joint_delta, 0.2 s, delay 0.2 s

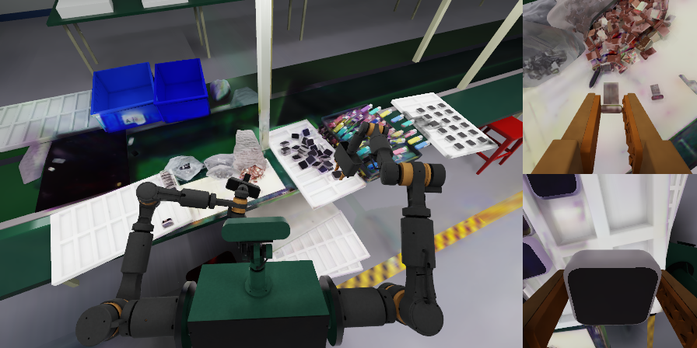R joints 54 82 75 42 15 78 61, 581 -403 113, -4 11 -99, -98 -20 2, 47. L joints -47 95 19 -91 -64 76 -81, 555 52 93, 68 1 -73, -27 -93 -26, 12. Camera -97 -4 1001, 62 -2 -79, -4 -100 0

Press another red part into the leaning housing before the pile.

R524512495517503504542489 L482441489440512434642488
